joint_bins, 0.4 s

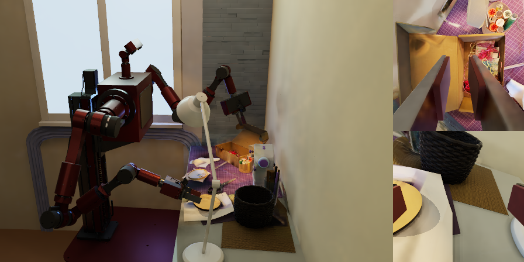R joints 80 -63 -75 -136 22 59 -7, 392 -433 104, 94 -2 -35, 10 -95 30, 92. L joints -139 -132 98 -94 32 126 41, 571 167 222, 35 -13 -93, -74 -64 -19, 17. Camera 526 -1711 852, -10 93 -34, 99 11 0

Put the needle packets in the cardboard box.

128 128 128 128 128 128 128 254 126 136 163 184 90 114 47 43
